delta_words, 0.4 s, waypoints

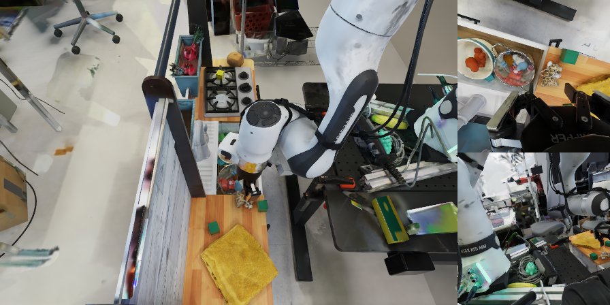R 49 738 339, -7 100 -2, 27 0 -96, 66. Camera 815, 0 84 54, 100 0 0

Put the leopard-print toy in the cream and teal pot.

R down 8 near 18 cw 14 tipleft 2 open 1
